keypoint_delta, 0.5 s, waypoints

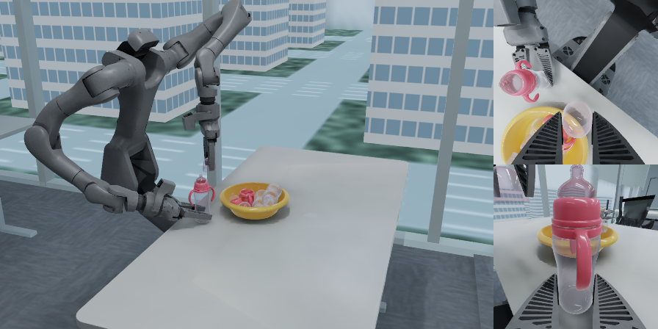R -155 821 1728, 86 34 38, 40 -1 -91, 65. L -142 676 1854, 1 100 0, -31 1 95, 52. Camera 848, 0 34 94, 100 0 0

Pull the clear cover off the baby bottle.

R499502500507500483493500516 L499594507513501495482501503
